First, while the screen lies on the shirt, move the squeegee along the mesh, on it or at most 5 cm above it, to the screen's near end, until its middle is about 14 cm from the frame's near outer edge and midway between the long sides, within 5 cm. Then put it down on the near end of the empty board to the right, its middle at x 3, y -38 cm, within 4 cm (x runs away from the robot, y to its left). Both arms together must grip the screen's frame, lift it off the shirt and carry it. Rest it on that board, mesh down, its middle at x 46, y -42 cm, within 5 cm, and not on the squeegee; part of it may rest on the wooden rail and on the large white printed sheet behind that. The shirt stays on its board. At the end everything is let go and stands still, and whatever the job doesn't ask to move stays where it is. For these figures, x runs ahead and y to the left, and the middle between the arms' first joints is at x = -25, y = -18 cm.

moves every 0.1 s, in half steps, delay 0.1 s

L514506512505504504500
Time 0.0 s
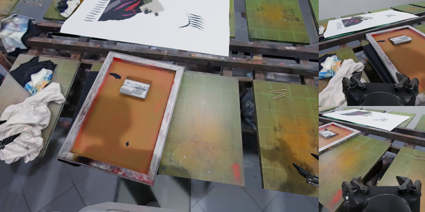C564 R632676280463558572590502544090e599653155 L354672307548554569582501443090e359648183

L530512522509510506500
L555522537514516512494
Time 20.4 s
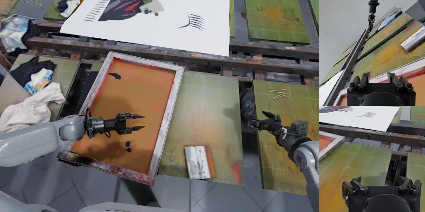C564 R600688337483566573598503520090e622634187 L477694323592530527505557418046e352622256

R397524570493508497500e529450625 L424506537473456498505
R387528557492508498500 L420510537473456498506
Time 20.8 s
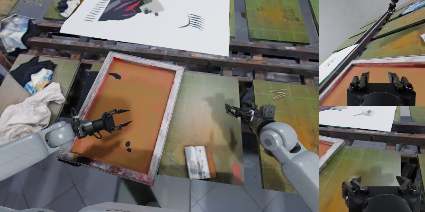C564 R582692349491570571600503509090e626626211 L460697331580536548534540415052e348625241

R374526528492508498493 L411510535475456497500
R371526515491508501491 L411508538475456497505
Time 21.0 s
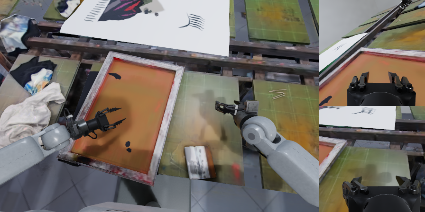C564 R572695352496571570600503503085e625623224 L451699334571541557548531418053e347627235

R370524509491510501495e462466645 L412508540475456497505
R370522502493510500494e449468643 L411506542475456497506
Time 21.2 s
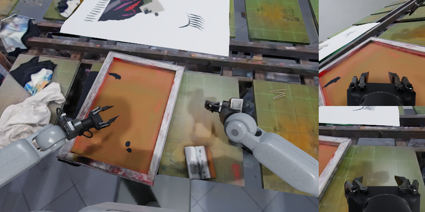C564 R561698353499573568600505496080e622620238 L441700338562546564561523424056e346628230

R371520496493506497500 L410508541476458498500
R369520493493508500494 L407508543476456498500
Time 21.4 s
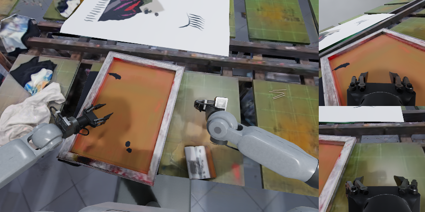C564 R550699353503575566600504492078e617618251 L433701341552553568572516433059e346628228

R369522493493508500500 L405508544476454498500
R375520494493508500494 L408508544477456497505
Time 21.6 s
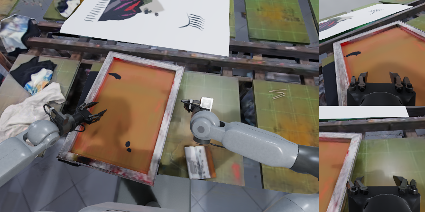C564 R539701352506576564599504487074e609617264 L423703345540559570583509445059e346629228

R379520494493508500500 L409508543477458497505
R395516496496506500495 L420508537480464498505
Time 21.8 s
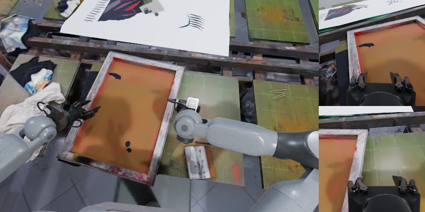C564 R529703351509578562598503482071e600618274 L414704349530565570591504458063e346628230

R409514497496506500500e408476572 L432504534483468499500
R432512497497506499500e422464552 L450504526486476499500
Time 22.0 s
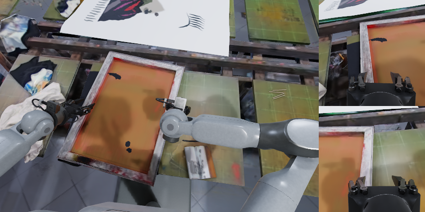C564 R520706350510580560598504479069e591616281 L407705352522570568595500469065e346627232

R448502503501502497500 L463500520491482501500
R472502501 L479500512496492500500
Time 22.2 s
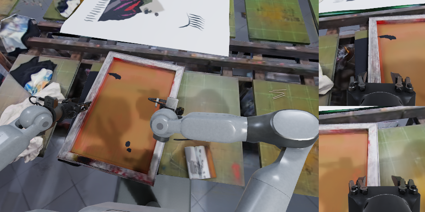C564 R515706351511579560597503478068e586614285 L404705354517572567597500475065e347626234

R491502501e487490506 L496498505
Re496490500
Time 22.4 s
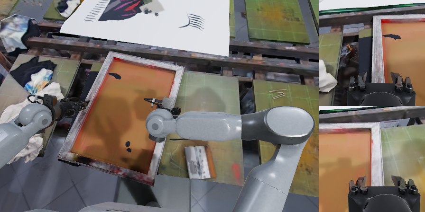C564 R514706350511579560598503478068e584614286 L403705354517573566597500476065e347626235

L503496501
hold
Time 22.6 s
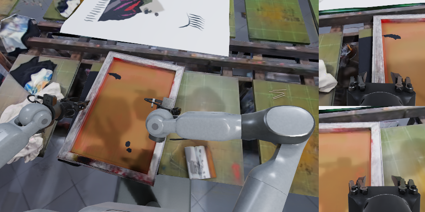C564 R514706351511579560598503478068e583613286 L403705354517573566597500476065e347626235

hold
hold
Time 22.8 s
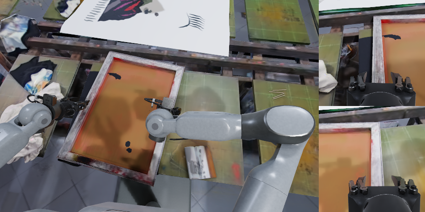C564 R514706351511579560598503478068e583613286 L403705355517573567597500476065e347626235

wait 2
R500524500 L501524502
R499548503 L501548502
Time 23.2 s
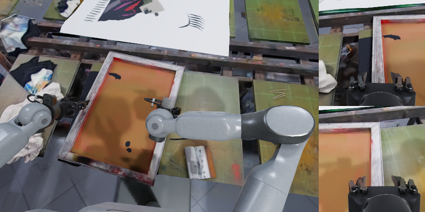C564 R514707351511579560597504478068e583614287 L403705355517572567597499476065e347626236

R501568497 L498570497
R501572497e476512515 L495574496
